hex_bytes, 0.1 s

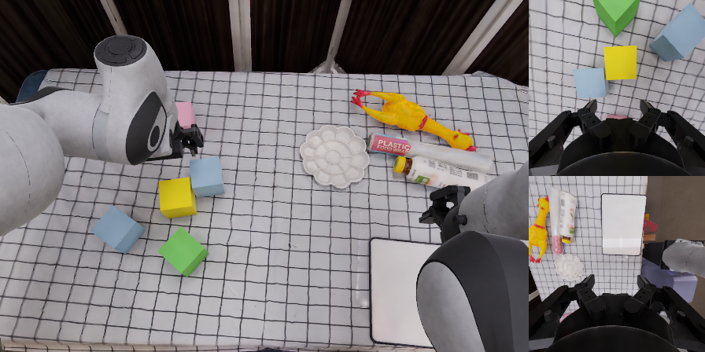R 252 517 93, -1 100 1, -7 1 -100, 85. L -190 718 343, 0 100 -1, -99 0 -12, 85. Camera 831, 2 93 38, 100 -2 0

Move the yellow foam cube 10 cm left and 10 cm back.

8008008008008008000058EB80281F800800800000
